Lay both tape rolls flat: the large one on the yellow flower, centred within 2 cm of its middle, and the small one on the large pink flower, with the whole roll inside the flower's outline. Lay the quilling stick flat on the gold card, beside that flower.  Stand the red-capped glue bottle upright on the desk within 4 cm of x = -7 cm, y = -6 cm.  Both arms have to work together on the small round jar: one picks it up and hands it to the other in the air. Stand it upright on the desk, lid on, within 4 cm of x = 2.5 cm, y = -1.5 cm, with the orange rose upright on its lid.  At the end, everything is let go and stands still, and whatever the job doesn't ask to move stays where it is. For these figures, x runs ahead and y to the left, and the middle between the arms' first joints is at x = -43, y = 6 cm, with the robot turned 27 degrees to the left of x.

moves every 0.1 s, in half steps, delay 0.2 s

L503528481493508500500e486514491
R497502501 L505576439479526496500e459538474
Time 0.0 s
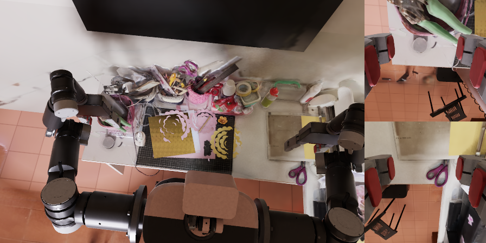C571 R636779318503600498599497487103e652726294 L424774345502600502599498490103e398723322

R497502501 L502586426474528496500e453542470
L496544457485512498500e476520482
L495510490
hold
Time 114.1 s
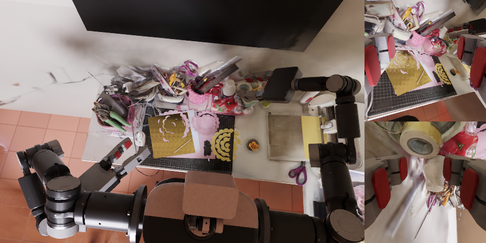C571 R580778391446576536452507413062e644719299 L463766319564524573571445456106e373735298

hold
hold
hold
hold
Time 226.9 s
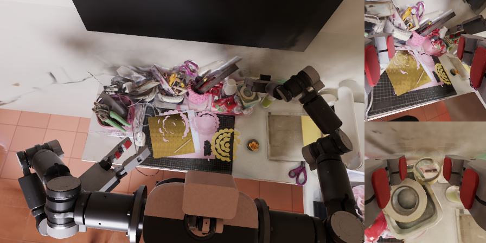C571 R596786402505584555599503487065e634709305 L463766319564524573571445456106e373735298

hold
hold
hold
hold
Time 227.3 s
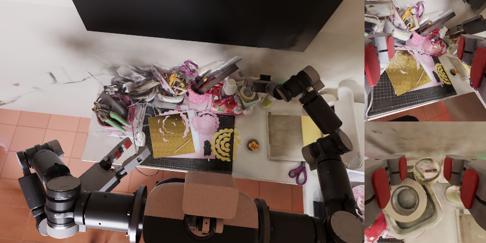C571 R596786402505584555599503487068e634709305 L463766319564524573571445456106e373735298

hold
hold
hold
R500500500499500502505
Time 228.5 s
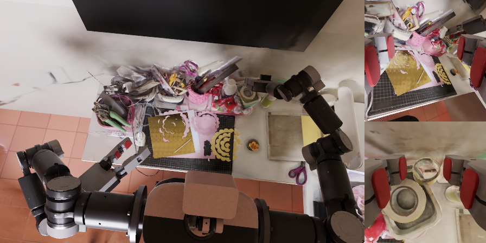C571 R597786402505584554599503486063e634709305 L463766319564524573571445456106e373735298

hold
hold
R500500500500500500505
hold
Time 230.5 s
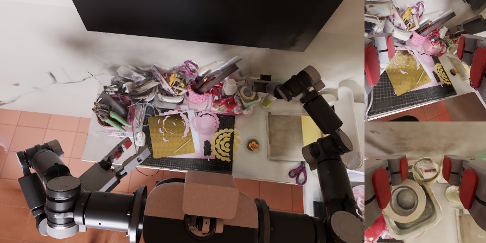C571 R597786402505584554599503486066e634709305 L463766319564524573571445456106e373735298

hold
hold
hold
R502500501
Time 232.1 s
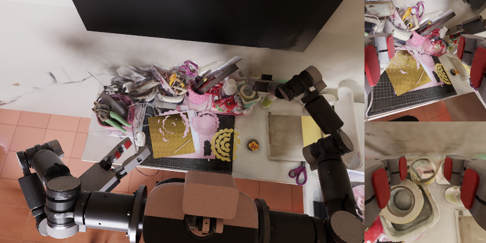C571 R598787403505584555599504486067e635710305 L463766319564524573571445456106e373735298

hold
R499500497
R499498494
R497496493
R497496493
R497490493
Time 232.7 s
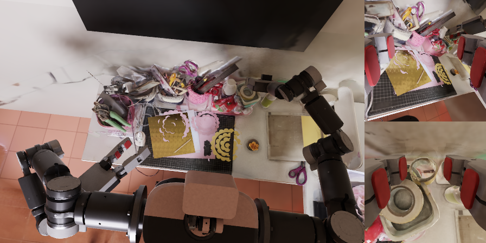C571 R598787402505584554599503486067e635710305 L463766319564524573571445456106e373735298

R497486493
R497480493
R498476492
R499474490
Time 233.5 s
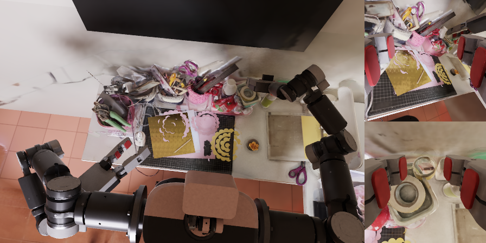C571 R597780398505584554599503486067e636707305 L463766319564524573571445456106e373735298

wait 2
R502494494496510510500e503496499
R499484478487534532500e508484495
R487464464478556557500e513472494
R467444455472562570500e518468490
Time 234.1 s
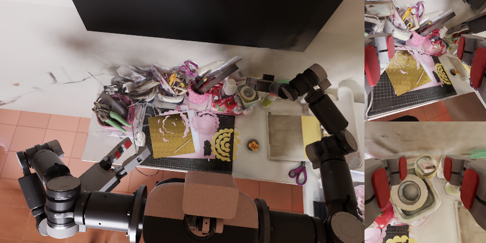C571 R597779396502587550596513475067e636705304 L463766319564524573571445456106e373735298

R456436458473554566500e515470491
R462448474481534545500e511480493
R485478490493514519500e504492498
R497496498
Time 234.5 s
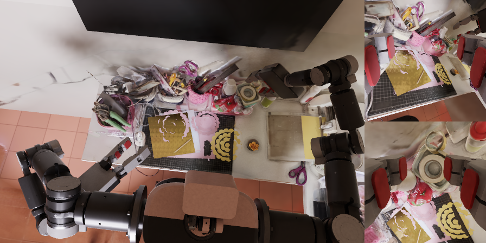C571 R589767388478590537566542438067e639700303 L463766319564524573571445456106e373735298

hold
hold
hold
R496508495496506507500e503504499
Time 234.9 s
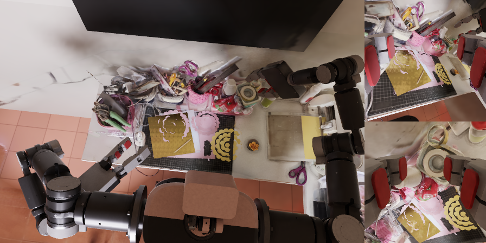C571 R589767388477590537564543436067e640700302 L463766319564524573571445456106e373735298

R485526483485520524500e514518497
R473544471471540543500e526536493
R471550467458556559500e534548488
R476542475451566566500e541556481
R490530489449570565500e541554476
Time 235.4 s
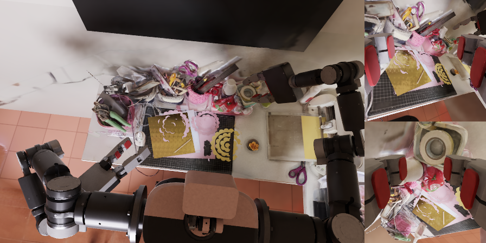C571 R583774382459587528531542415067e644706301 L463766319564524573571445456106e373735298

R503518502454566558500e539550475
R514512509462554545500e531540477
R514508509477532526500e519524486
R507504504492512509500e509510494
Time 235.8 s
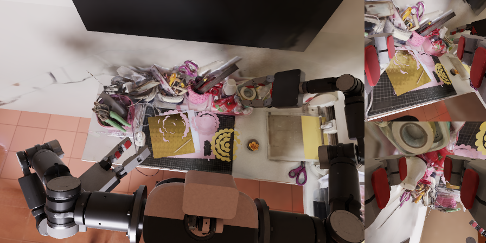C571 R583778382436573526473511404067e651715297 L463766319564524573571445456106e373735298

hold
hold
hold
hold
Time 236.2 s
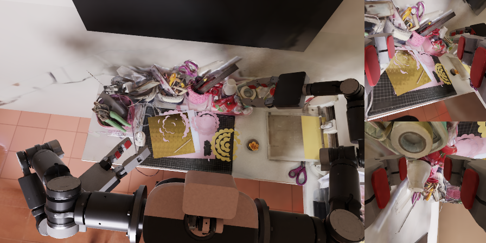C571 R584779383435571527467506406067e653717296 L463766319564524573571445456106e373735298

R500504500500500500485
R500506500500500500485
R499506502
R499506502500500500489
R498504499500500500486
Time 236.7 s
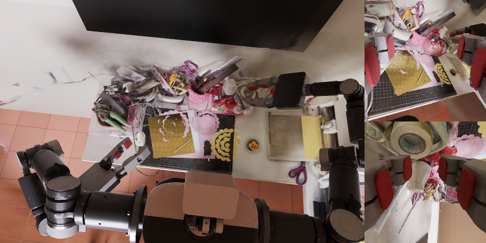C571 R584780383435571527467506406052e653717296 L463766319564524573571445456106e373735298

R498504499500500500508
R499504502
R499504502500500500495
R499504502
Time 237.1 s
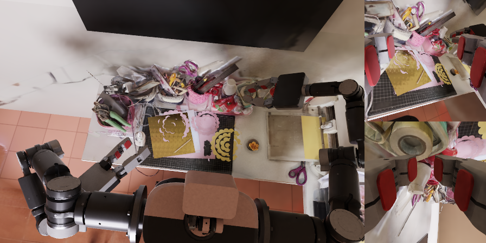C571 R584781383435571527467506406034e652718296 L463766319564524573571445456106e373735298

R500504500
R498504499
R497504501500500500505
R499504502
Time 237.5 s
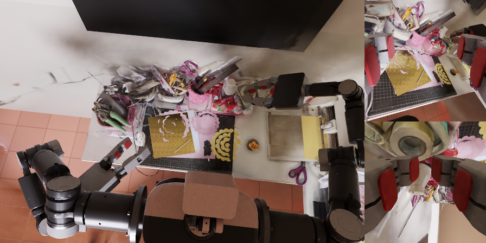C571 R583782383435571527467506406032e652718296 L463766319564524573571445456106e373735298

R499506502
R500506500500500500505
hold
hold
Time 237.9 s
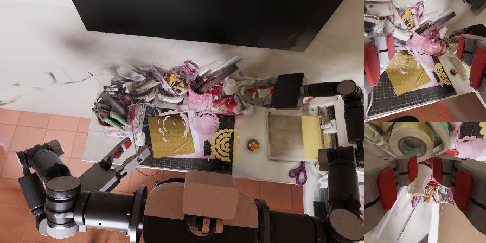C571 R583782383435571527467506406026e652718296 L463766319564524573571445456106e373735298

R497500501500500500507
hold
hold
R500500500500500500506
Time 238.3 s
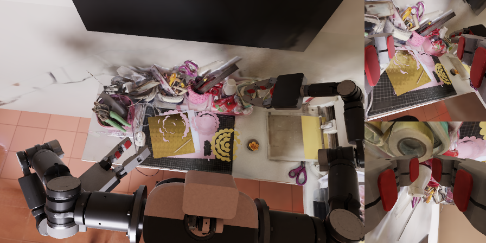C571 R583782383435571527467506406024e652718296 L463766319564524573571445456106e373735298

hold
hold
R500500500500500500507
hold
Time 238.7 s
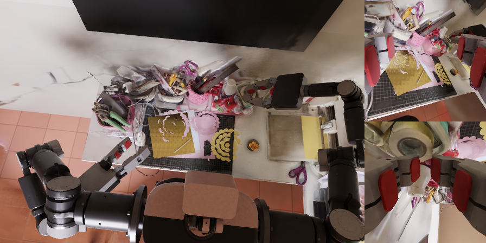C571 R583782383435571527467506406031e652718296 L463766319564524573571445456106e373735298

hold
R500500500500500500507
hold
hold
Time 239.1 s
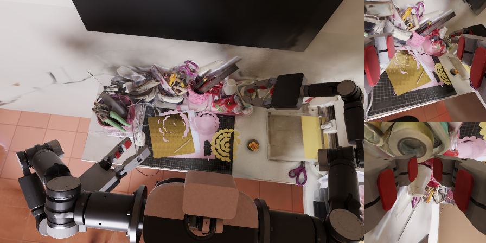C571 R583782383435571527467506406028e652718296 L463766319564524573571445456106e373735298

R500500500500500500506
hold
hold
R500500500502500501507
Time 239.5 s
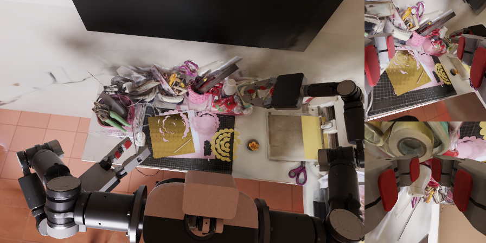C571 R583782383435571527467506406024e652719296 L463766319564524573571445456106e373735298

hold
hold
R500500500500500500507
hold
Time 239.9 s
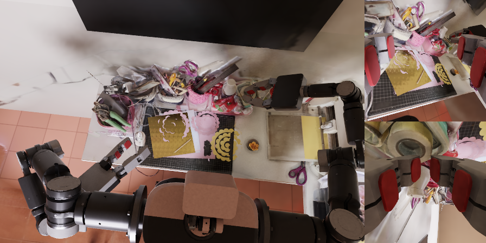C571 R583783383435571527467506406032e652719296 L463766319564524573571445456106e373735298

hold
R500500500500500500507
hold
hold
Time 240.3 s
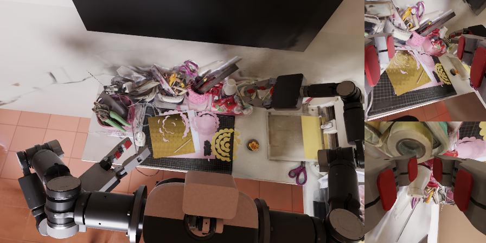C571 R583783383435571527467506406031e652719296 L463766319564524573571445456106e373735298

R500500500500500500506
hold
hold
R500500500500500500506
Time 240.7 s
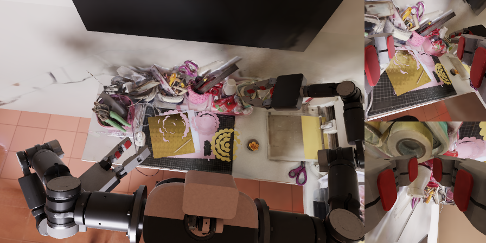C571 R583783383435571527467506406022e652719296 L463766319564524573571445456106e373735298

hold
hold
R500500500500500500506
hold
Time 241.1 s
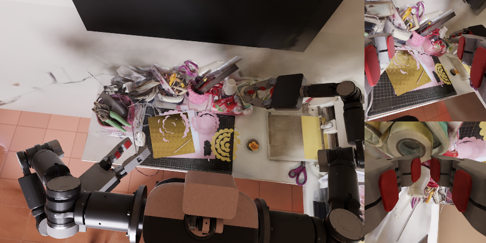C571 R583783383435571527467506406031e652719296 L463766319564524573571445456106e373735298

hold
R500500500500500500505
hold
hold
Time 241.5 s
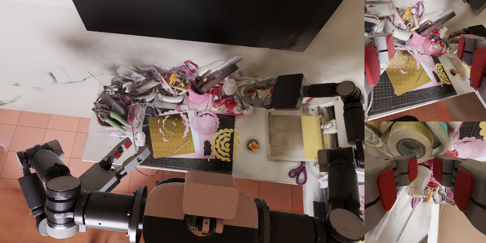C571 R583783383435571527467506406031e652719296 L463766319564524573571445456106e373735298

R500500500500500500506
hold
hold
R500500500500500500505
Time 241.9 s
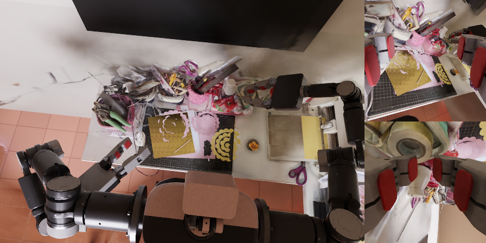C571 R583783383435571527467506406023e652719296 L463766319564524573571445456106e373735298

hold
hold
hold
hold
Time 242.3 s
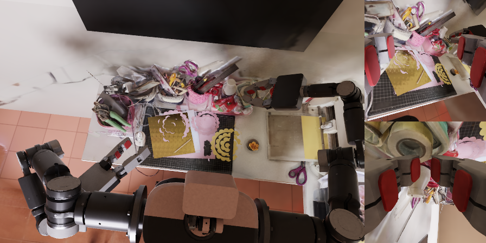C571 R583783383435571527467506406029e652719296 L463766319564524573571445456106e373735298

hold
R500500500500500500505
hold
hold
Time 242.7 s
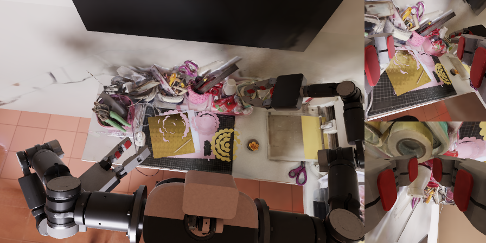C571 R583783383435571527467506406031e652719296 L463766319564524573571445456106e373735298

R500498500500500500505
hold
hold
R500500500500500500506
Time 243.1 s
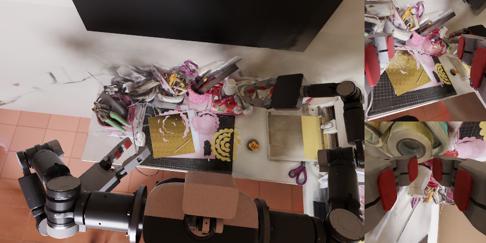C571 R583783383435571527467506406023e652719296 L463766319564524573571445456106e373735298

hold
hold
R500500500500500500506
hold
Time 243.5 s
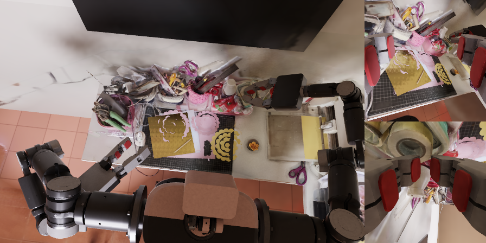C571 R583783383435571527467506406031e652719296 L463766319564524573571445456106e373735298

hold
R500500500500500500506
hold
hold
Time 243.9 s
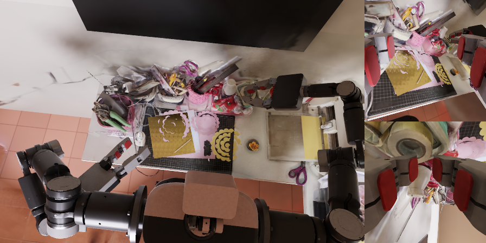C571 R583783383435571527467506406031e652719296 L463766319564524573571445456106e373735298

hold
hold
hold
R500500500500500500505
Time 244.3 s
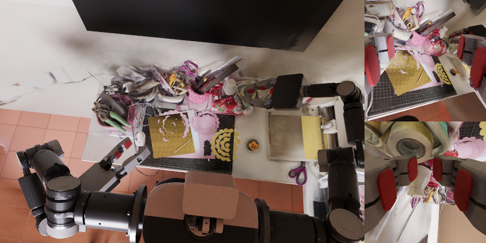C571 R583783383435571527467506406023e652719296 L463766319564524573571445456106e373735298

hold
hold
hold
hold
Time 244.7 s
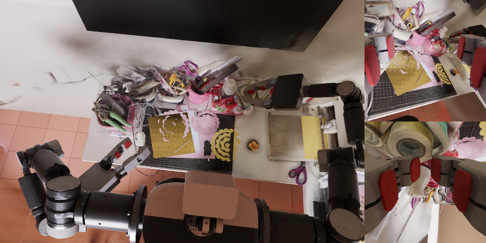C571 R583783383435571527467506406029e652719296 L463766319564524573571445456106e373735298

hold
hold
hold
hold
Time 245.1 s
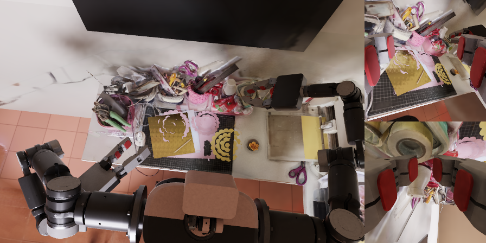C571 R583783383435571527467506406032e652719296 L463766319564524573571445456106e373735298

hold
hold
hold
R500500500500500500505
